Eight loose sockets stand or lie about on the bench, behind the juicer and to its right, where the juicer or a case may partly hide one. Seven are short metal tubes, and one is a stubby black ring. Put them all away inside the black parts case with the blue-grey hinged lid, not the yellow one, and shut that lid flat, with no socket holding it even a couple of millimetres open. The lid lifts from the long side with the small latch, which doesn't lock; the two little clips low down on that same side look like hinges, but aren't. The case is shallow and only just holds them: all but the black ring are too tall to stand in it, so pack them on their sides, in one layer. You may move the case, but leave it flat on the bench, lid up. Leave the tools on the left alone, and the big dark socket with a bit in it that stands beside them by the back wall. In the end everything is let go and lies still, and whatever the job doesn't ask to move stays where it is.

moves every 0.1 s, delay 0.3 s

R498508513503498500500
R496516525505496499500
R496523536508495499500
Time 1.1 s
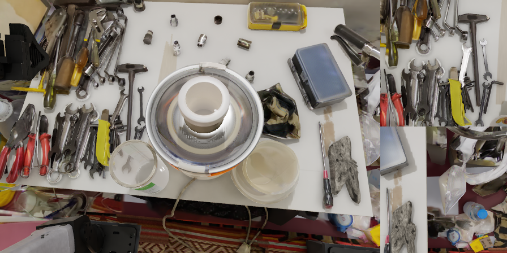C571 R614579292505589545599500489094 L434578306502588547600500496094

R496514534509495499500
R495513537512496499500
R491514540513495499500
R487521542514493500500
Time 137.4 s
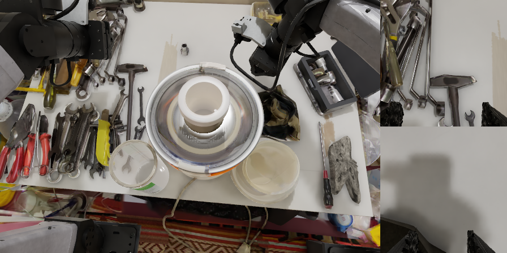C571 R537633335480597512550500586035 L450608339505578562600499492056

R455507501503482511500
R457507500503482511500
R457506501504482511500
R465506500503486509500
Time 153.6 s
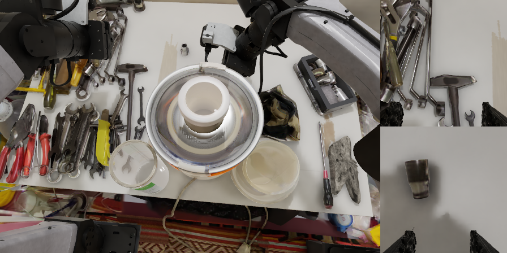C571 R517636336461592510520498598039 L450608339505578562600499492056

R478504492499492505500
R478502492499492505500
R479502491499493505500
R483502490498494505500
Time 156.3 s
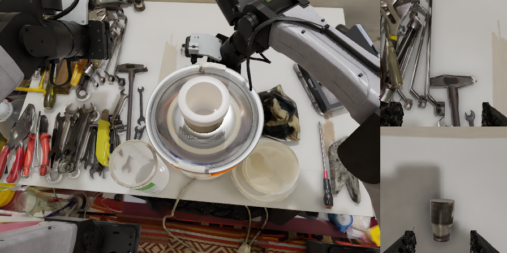C571 R508639333454589503507500600039 L450608339505578562600499492056

R493521499
R494521499
R495520499
R496520500
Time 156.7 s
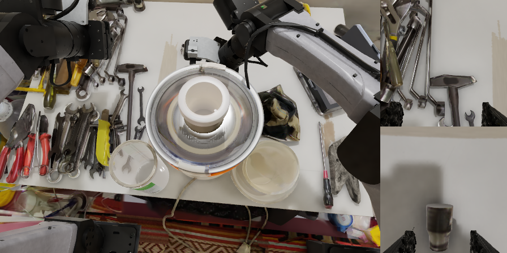C571 R506642333453588504507499600039 L450608339505578562600499492056

R496522499497501498500
R496524498497501498500
R496521497497501498500
R496514498
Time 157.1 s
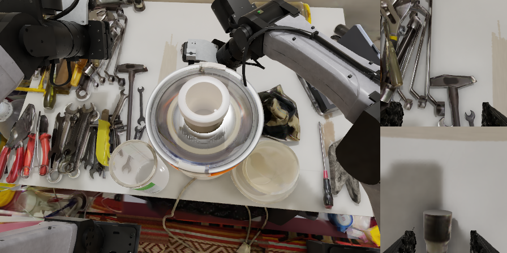C571 R505644334453588505506498600039 L450608339505578562600499492056

R497511498
R498511498
R498511498
R498511497
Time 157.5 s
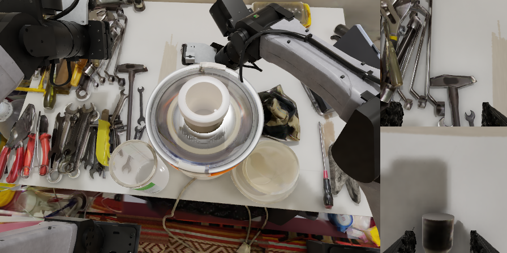C571 R505647334453588504506498600039 L450608339505578562600499492056

R499508498
R500503500
hold
R501499502
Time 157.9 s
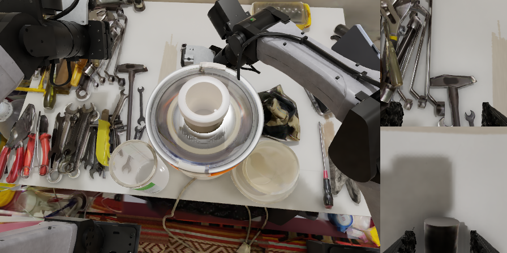C571 R504649333454589503506500600039 L450608339505578562600499492056

R501499502
R502499502
R501499502
R501499502
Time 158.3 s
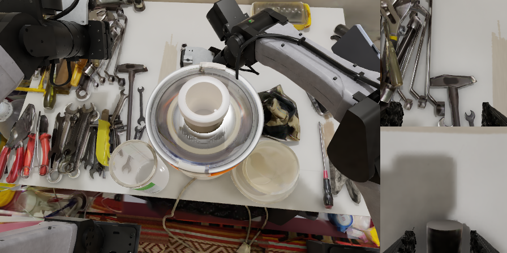C571 R504650333454589503507501600039 L450608339505578562600499492056

R501499501
R501499502
R501499502
R501499501501500500494
R501498501501500500494
R501499501501500500488
R500499501500500500488
R500499500500500500488
R500498500500500500488
R500499500500500500488
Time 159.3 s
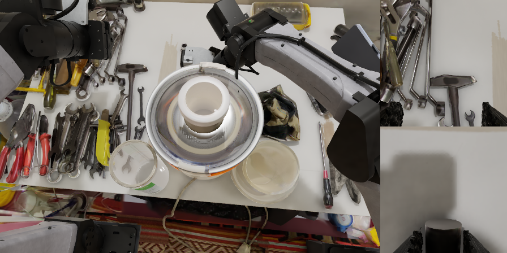C571 R504650333454589503507500600027 L450608339505578562600499492056

R500499500500500500494
R500499500500500500494
R511479502502499500494
R521459503503499500504
